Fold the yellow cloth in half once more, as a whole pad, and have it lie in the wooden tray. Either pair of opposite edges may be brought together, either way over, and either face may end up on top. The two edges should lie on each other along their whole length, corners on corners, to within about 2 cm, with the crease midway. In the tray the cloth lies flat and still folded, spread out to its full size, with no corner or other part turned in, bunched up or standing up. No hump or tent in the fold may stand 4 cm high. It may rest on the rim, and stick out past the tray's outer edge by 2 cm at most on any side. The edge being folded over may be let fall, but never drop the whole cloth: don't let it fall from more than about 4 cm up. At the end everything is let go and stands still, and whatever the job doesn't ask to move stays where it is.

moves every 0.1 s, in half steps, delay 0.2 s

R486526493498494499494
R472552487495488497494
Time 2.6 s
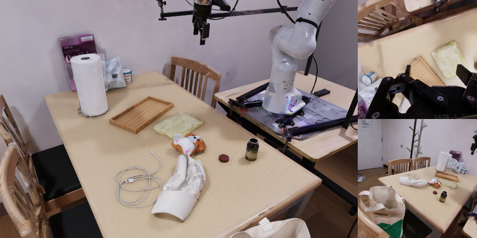C531 R528583557493597523527524407088e650502559

R460576482493482496500
R465566485495484495500
R462570483492484494494
R457572479491482496494
R452578476488478495495
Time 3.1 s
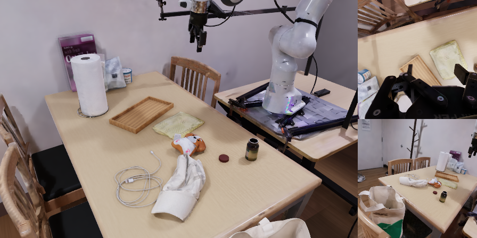C531 R524592555493597522533523408082e645501558

R464564481491482496500
R462566481493482496494
R459568480491482496494
R452576478490480494494
R462562483491484496500
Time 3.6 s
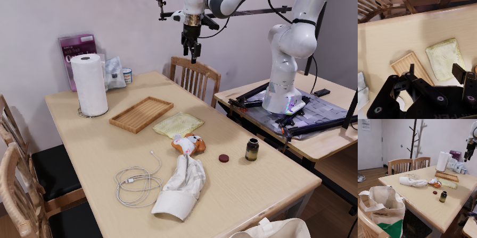C531 R517606552494598517543518412070e632499556

R457564485493482496494
R452566482493482496494
R444572478491480496500
R452558484493484496500
R450562484493482496494
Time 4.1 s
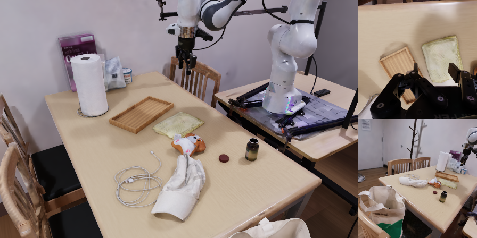C531 R512617549495599513552513416064e622499553

R446566484493482496494
R441574481491480496495
R451560486493484498500
R449564487495482497494
R446568484495480497494
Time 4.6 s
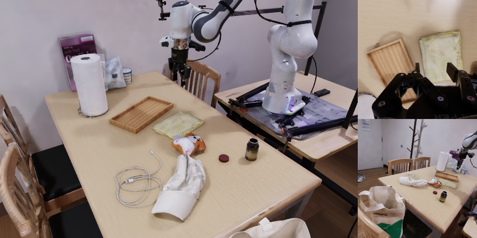C531 R506630545497600507561508421057e608502549

R443572480493480498494
R448560483493484498500
R452556484495486497494
R455548487496486499494
R459542488494488500495
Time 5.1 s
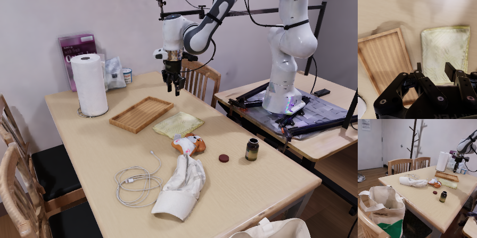C531 R499642543499600504568504427050e595507544

R464536489494488500500
R467530492494490500500
R470524496496492501500
R472520495496494501500
R476518494494494502500
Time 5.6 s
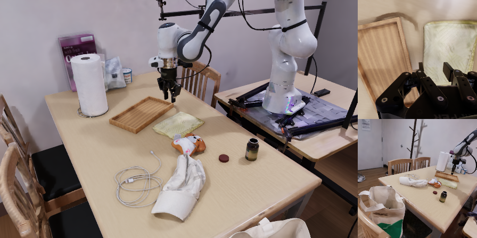C531 R495650541500600503573502432044e587511542

R478516494494494502500
R478516496494494502500
R479512498496496501500
R483508498
R485504498
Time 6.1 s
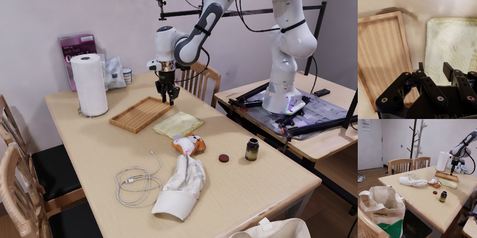C531 R493653540501600502575501434044e584513541

R487500497
R487498499
R487498499
R490500501
R494502500
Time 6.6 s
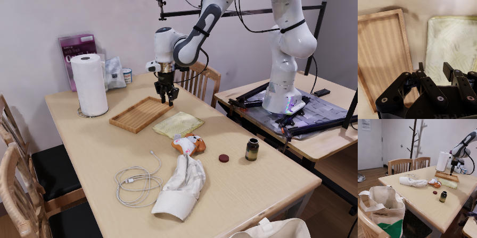C531 R492654540501600502575501434044e583514541

hold
hold
hold
hold
hold
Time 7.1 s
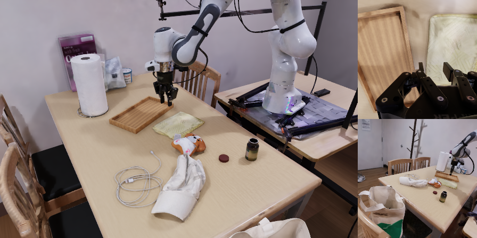C531 R491654540500600500576500434044e582515541

hold
R499528502
R497558503
R497562503
R495580504
R490588503
R488572503
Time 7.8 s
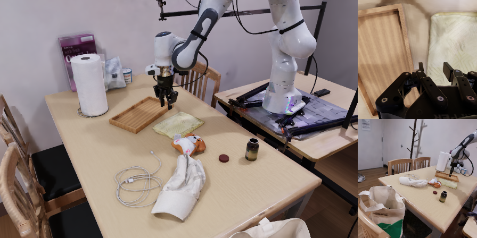C531 R491660540500600500575500434044e579517541

R490558503
R492542500
R494526500
R496516499
R496508499
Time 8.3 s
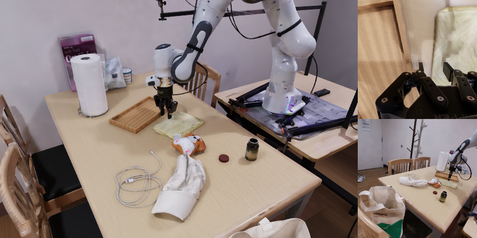C531 R490672540500600501575500434044e572524540

R498504499
R498502501498502501460
R498500501498502501460
R500500500500500500460
R501500502500500500470
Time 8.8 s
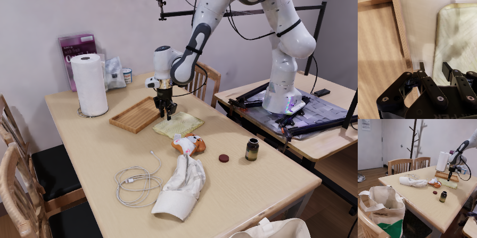C531 R489674540500600500575500434036e571525540

R502502501500500500481
R502502501500500500491
R502502501500500500491
R502502501500500500492
hold
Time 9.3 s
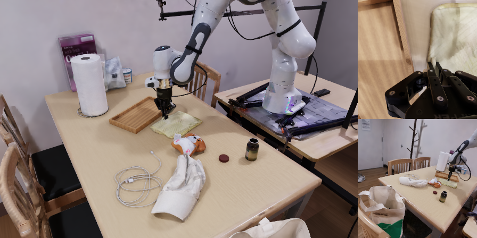C531 R489673540500600500575500434009e571525540

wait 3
R499474502
R495446504
R491420505
R489398505
R491384506
R492380508
R498408509
R504438507505500495492
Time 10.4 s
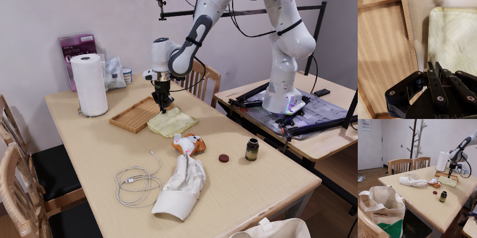C531 R486661540498600498575500434009e575520541

R510466508505500495492
R510480508505502495492
R508484506505502496491
R508484506505502496492
R505484505
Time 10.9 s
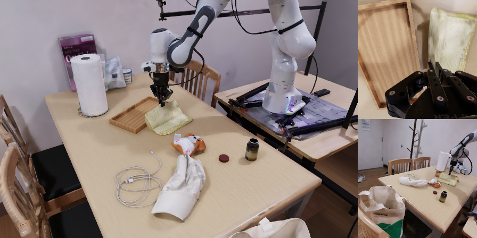C531 R485655540499600498576500434009e579517542

R504484501
R501488498
R501494496
hold
hold
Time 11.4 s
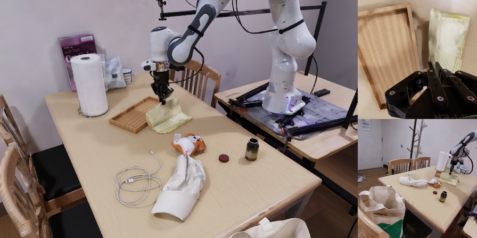C531 R486653541500600500575500434009e580516542

hold
R501504502
R501504502
hold
hold
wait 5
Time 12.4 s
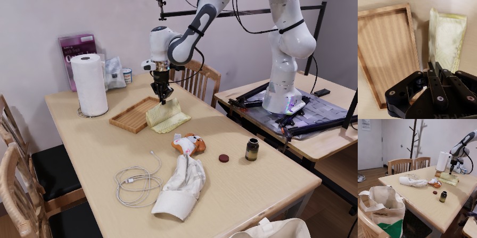C531 R487653541500600500575500434009e580516542

R477490506500492500492
R456476512500482500492
R434464516500476500492
R423458521498472499492
R411470530498478499492
R402484537498486499492
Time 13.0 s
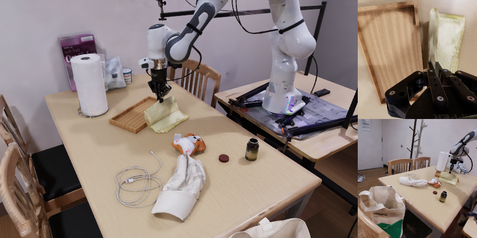C531 R482650542500600501579501439009e579517542

R400498537498490499492
R396508538498494499492
R396512538497494497492
R400512535497496497492
R398512538495496497492
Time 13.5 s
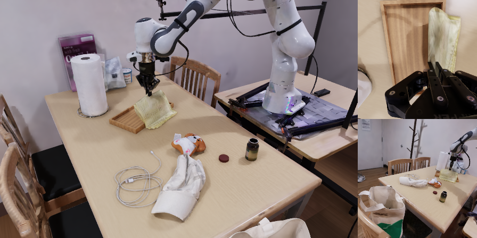C531 R466646551499600502583502444009e571524545

R397514540496496499492
R406512536494496500492
R408516535494496500492
R409518533494496500492
R418518526494496500492
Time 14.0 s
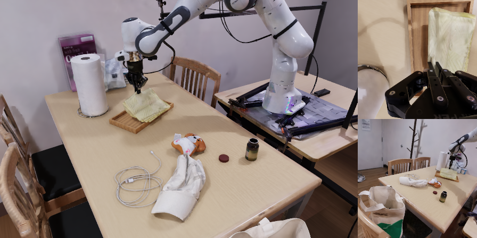C531 R453647559500600503583502444009e563534548

R429518519492496500492
R459514501492496500492
R484510486492496500492
R519502464491496498492
R547496446492496500492
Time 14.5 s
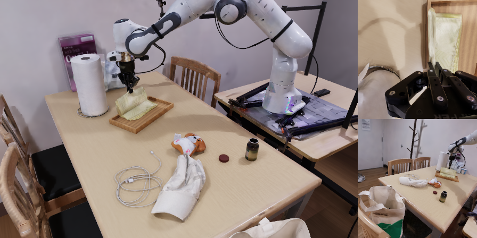C531 R444650565500600504583502444009e556544550

R545494453492496500492
R564490445494496502492
R576488442494498502492
R573488447
R582494445
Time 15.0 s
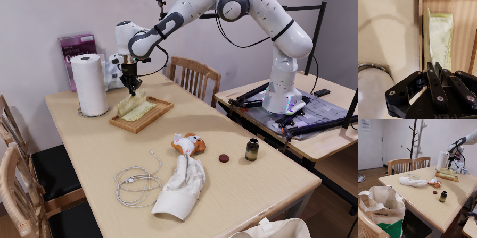C531 R448651559501600503584501445009e558540549

R588500443
R570500454
R571512456
R566520459
R555518466
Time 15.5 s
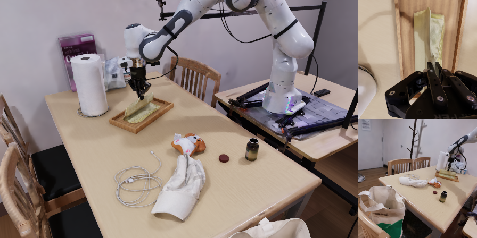C531 R461653551501600502584500446009e565531545

R546522471
R536520474
R531520477
R523514479
R520512482
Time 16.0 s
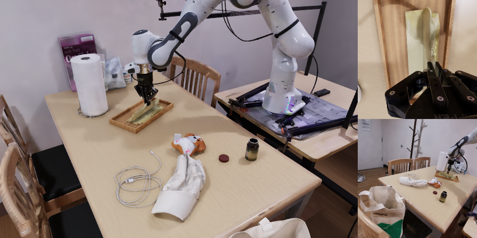C531 R468659547501600501584500446009e567529544

R514508484
R510508485
R508510485
R508512485
R507514488
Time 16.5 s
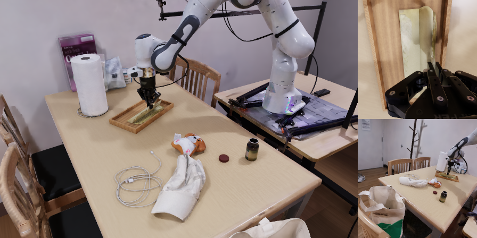C531 R470662546501600501584500446009e567529544

R505512488497502503523
R501508489497502503523
R501504489497502503522
R499502490497502503512
R497502488
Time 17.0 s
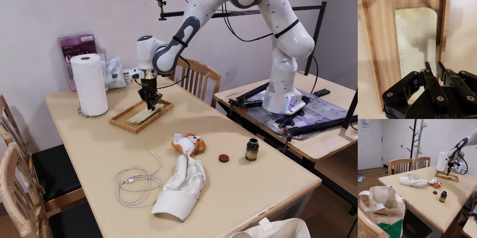C531 R472664545501600501584500446029e567529543

R497502488
R499502490
R500502494
hold
hold
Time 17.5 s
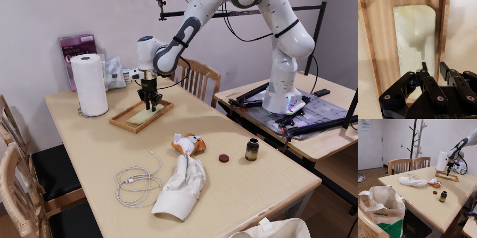C531 R471664544500600501584500446032e567529543

hold
hold
hold
hold
hold
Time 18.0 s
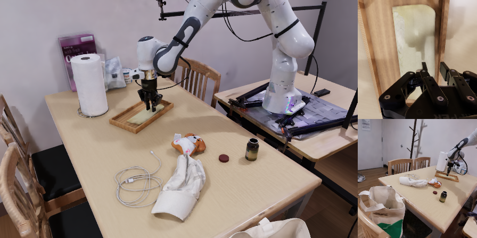C531 R471664544500600500583500445032e567529544

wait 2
R494458493500498500510
R489418484500498500510
R485380477502498499518
R486358473501500498510
R488352472503500495518
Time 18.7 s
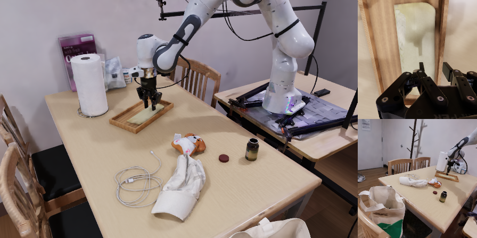C531 R470660543499600499584501445043e568527544

R489356474505500495510
R493402483507500496508
R498448494507502496500
R502486501507502496500
R504504507507502494500
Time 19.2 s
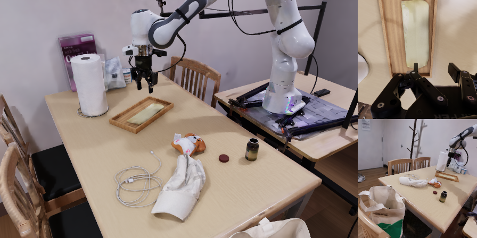C531 R467633537498600497584500446063e576519544

R504508507507502494500
R502508508507502496500
R500506506507500496500
R497504503
R494500502
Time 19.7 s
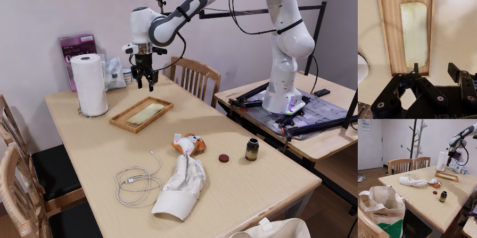C531 R468634537499600498584500445062e577518544

R492498502
R495498504
R497498503
hold
hold
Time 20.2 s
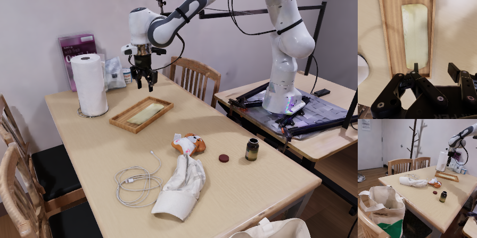C531 R467634538500600500584500445062e576519543

hold
hold
hold
hold
hold
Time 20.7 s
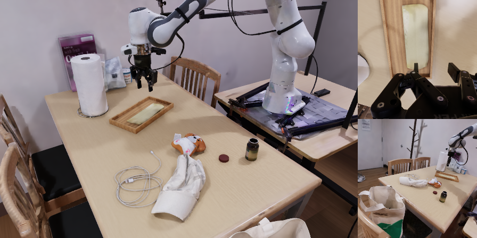C531 R467634538500600500584500445062e576519543

hold
hold
hold
hold
hold
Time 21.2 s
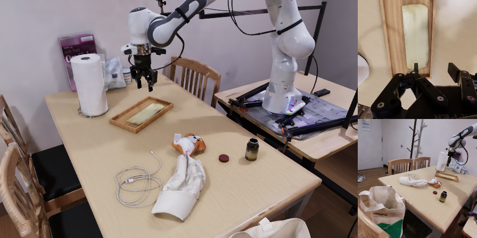C531 R467634538500600500584500445062e576519543

hold
hold
hold
hold
hold
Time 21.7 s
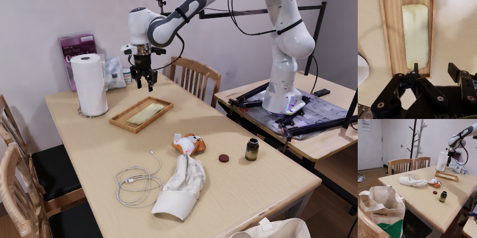C531 R467634538500600500584500445062e576519543

done
